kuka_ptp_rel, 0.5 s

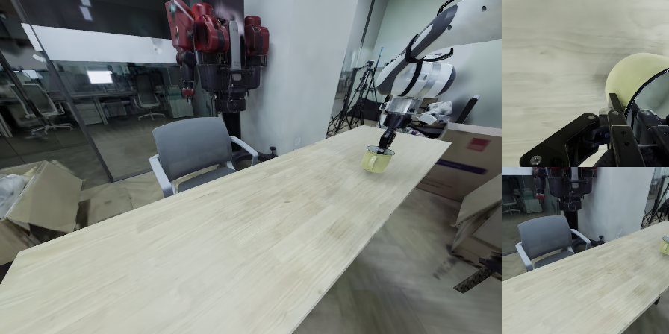R joints -23 58 -30 -76 37 119 -65, 518 -476 88, 0 16 -99, -4 99 16, 10. Camera 363 339 393, 69 -52 -50, -61 -79 -1

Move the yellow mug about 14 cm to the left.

PTP_REL {A1 -0.16, A2 -0.08, A3 0.25, A4 0.04, A5 -0.31, A6 0.00, A7 0.20}
GRIP(0.0)
